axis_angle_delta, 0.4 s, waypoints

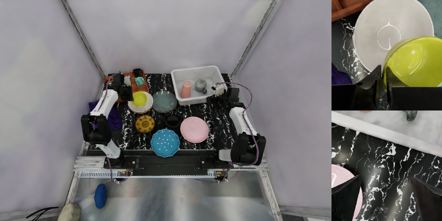R 355 -304 162, 70 28 -65, 43 -90 8, 83. L 393 248 162, 52 -21 -83, -8 -98 20, 5. Camera -178 15 971, 51 0 -86, 0 -100 0

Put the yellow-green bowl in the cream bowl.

right position: -0.2 0.0 -0.4; rotation: 0.07 0.36 0.93 1.3; gripper: 8.4
left position: 3.4 0.4 -5.4; rotation: -0.17 0.98 0.10 2.6; gripper: 0.0
